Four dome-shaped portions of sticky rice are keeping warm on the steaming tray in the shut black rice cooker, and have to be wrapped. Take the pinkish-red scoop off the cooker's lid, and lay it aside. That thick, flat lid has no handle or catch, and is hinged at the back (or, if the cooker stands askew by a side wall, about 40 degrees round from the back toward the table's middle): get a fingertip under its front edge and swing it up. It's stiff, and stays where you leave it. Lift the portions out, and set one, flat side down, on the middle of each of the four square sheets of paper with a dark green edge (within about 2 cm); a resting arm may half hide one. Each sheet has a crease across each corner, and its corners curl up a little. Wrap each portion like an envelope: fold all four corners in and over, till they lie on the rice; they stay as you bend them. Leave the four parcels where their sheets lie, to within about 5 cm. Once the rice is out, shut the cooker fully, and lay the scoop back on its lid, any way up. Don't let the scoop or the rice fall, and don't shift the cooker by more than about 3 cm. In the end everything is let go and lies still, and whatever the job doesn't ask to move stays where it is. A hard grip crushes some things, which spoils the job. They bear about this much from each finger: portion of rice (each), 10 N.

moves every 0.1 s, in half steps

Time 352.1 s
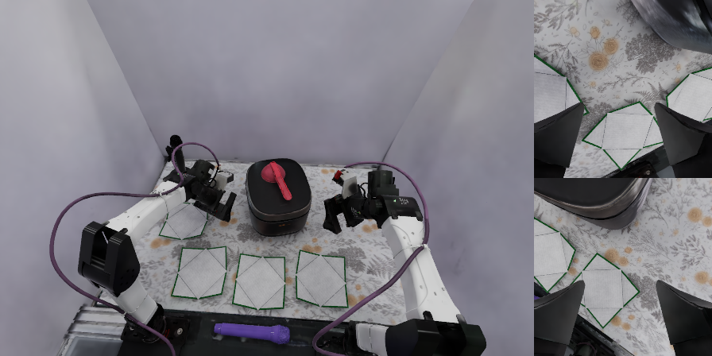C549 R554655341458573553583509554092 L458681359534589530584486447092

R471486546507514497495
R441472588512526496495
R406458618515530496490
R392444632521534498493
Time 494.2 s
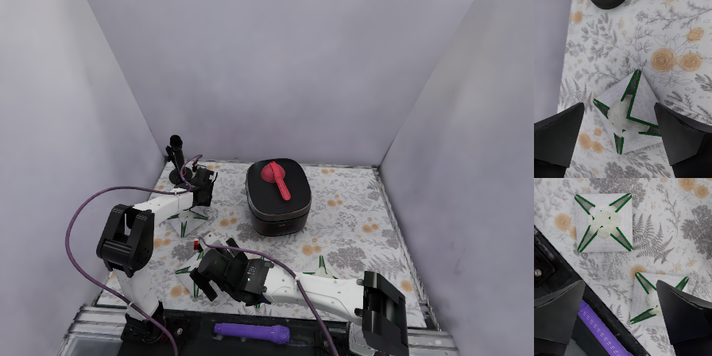C549 R463676305449570550569498573092 L418693384450563559585548520092

L499526502
L480498494509502497500
L464480482511504495500
L458486473509504497500
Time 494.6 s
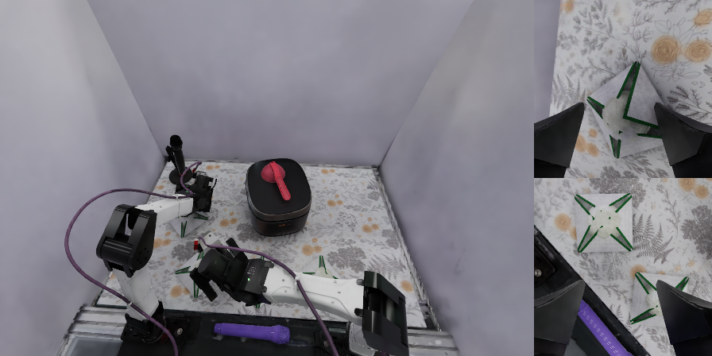C549 R463676305449570550569499573092 L417699382451564559585548519092

L455474481512502496500
L473496493511502498500
L485532494503504499500
L490540490496504502500
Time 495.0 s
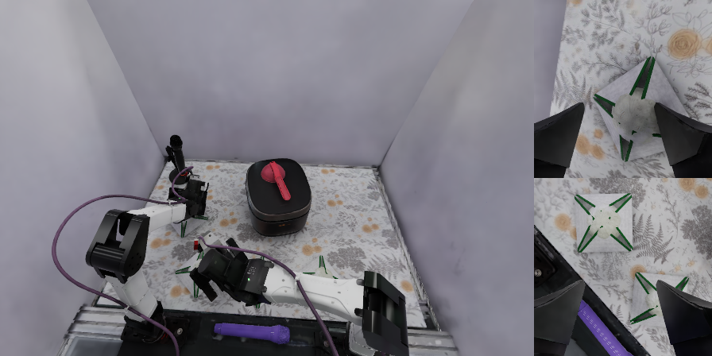C549 R463676305449570550569499573092 L412700379451562561586546522092

L488544482489504502500
L486540478486502503500
L485536475483502503500
L498492467477502501500
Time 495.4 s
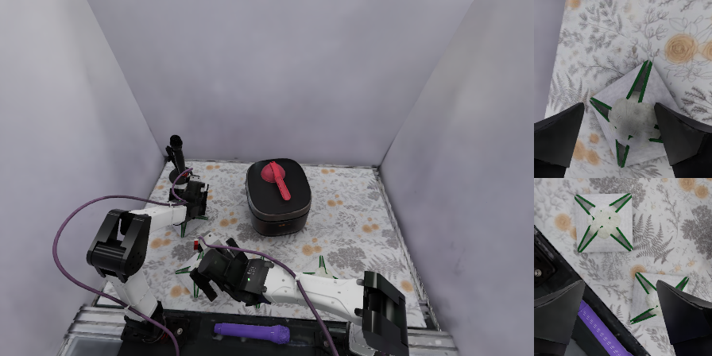C549 R463676305449570550569499573092 L412701380452561563586544523092

L512450462472502498500
L532408476482502473500
L551370494498500447500
L555358512519498430500
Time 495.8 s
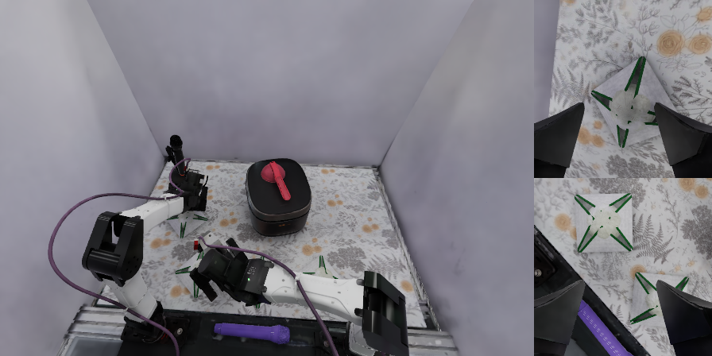C549 R463676305449570550569499573092 L417691379460569560591536520092

L554366520530496426500
L535406510522496440500
L525434505516496453500
L519466504509498470500
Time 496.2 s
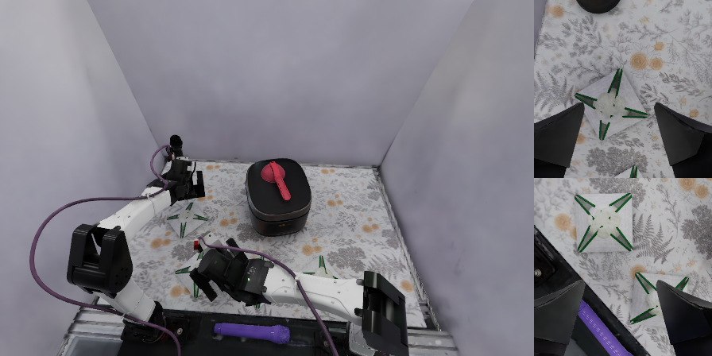C549 R463676305449570550569498573092 L421680382476571566596508526092

L516482501505498482500
L509480501505498489500
L504480501505500493500
L504478501503500495500
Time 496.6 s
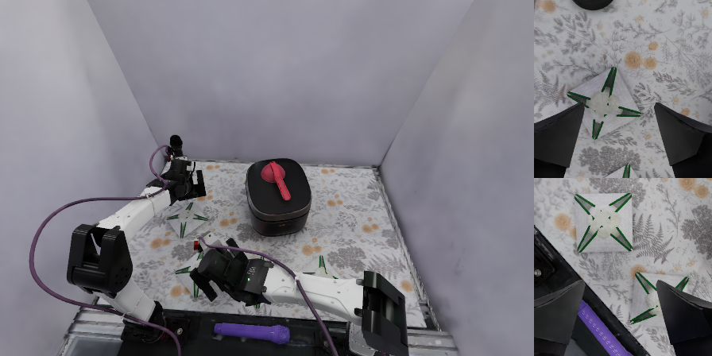C549 R463676305449570550569498573092 L422680382479572566596504527092

L502478501
L502478501
L502478501
L502478501
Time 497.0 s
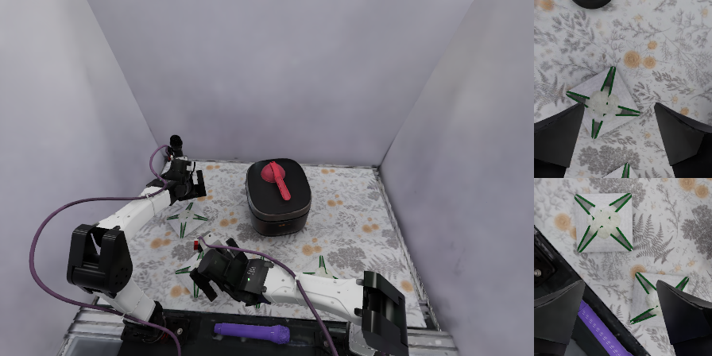C549 R463676305449570550569498573092 L423680382479572566596503527092

L501478503
L499480502
L497484501
L497490501
